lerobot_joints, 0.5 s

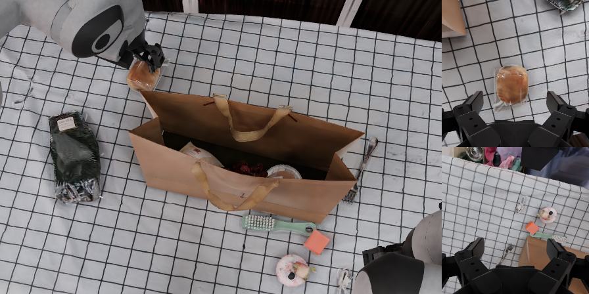R joints 1 -43 -5 -153 -4 110 120, 323 -281 327, 0 0 -100, -23 97 0, 85. L joints -135 -58 119 -89 55 112 120, 688 258 114, -2 2 -100, 22 97 2, 85. Camera 207 -17 1111, 30 5 -95, 17 -99 0
{"right_j1.pos": 0.5, "right_j2.pos": -42.6, "right_j3.pos": -5.3, "right_j4.pos": -152.7, "right_j5.pos": -4.0, "right_j6.pos": 110.1, "right_j7.pos": 119.7, "right_grip.pos": 100, "left_j1.pos": -134.9, "left_j2.pos": -58.4, "left_j3.pos": 119.0, "left_j4.pos": -88.6, "left_j5.pos": 55.3, "left_j6.pos": 111.8, "left_j7.pos": 120.0, "left_grip.pos": 99}

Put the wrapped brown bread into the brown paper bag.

{"right_j1.pos": 0.5, "right_j2.pos": -42.6, "right_j3.pos": -5.3, "right_j4.pos": -152.7, "right_j5.pos": -4.0, "right_j6.pos": 110.1, "right_j7.pos": 119.7, "right_grip.pos": 100, "left_j1.pos": -136.1, "left_j2.pos": -63.2, "left_j3.pos": 119.4, "left_j4.pos": -86.2, "left_j5.pos": 58.1, "left_j6.pos": 113.8, "left_j7.pos": 121.7, "left_grip.pos": 100}
